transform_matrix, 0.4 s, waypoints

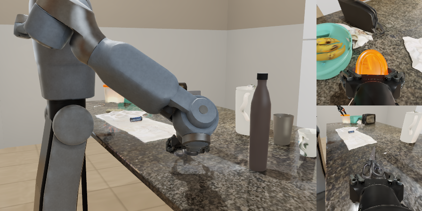R 249 -471 33, 38 75 -53, 89 -46 0, 74. L 379 551 116, 44 -29 -85, -54 -84 1, 97. Camera -231 -1257 331, 44 88 -17, 90 -44 0
right matrix: 0.246 0.890 0.385 0.249 0.475 -0.456 0.753 -0.471 0.845 -0.002 -0.534 0.033; gripper: 0.074
left matrix: 0.715 -0.545 0.437 0.379 -0.461 -0.838 -0.290 0.551 0.525 0.006 -0.851 0.116; gripper: 0.097

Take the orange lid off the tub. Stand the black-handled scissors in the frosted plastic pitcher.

right matrix: 0.145 0.927 0.345 0.300 0.718 -0.339 0.608 -0.461 0.681 0.159 -0.715 0.129; gripper: 0.033
left matrix: 0.544 -0.767 0.342 0.414 -0.650 -0.642 -0.406 0.461 0.531 -0.001 -0.848 0.137; gripper: 0.079
